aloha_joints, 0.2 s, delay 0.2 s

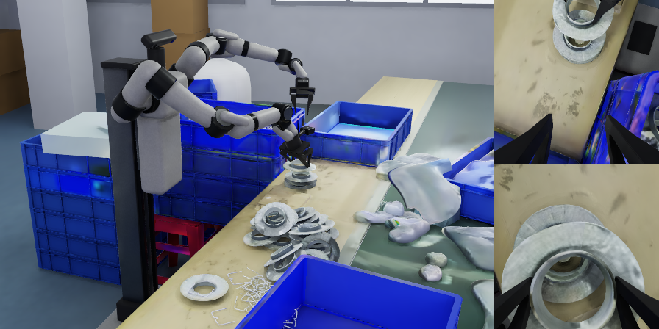R joints -45 -24 -59 -62 35 66 -2, 426 276 85, 18 41 -89, 92 -39 1, 69. L joints -52 94 -48 -86 33 -9 -79, 379 457 238, 13 -45 -88, -96 -28 0, 44. Camera 921 -1651 801, -32 88 -34, 94 35 0
[-0.903, 1.640, -0.845, -1.506, 0.580, -0.162, -1.382, 0.49, -0.777, -0.412, -1.026, -1.073, 0.618, 1.146, -0.039, 0.77]

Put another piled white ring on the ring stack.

[-0.903, 1.640, -0.845, -1.506, 0.580, -0.162, -1.382, 0.50, -0.738, -0.597, -1.046, -0.773, 0.480, 1.017, -0.136, 0.63]
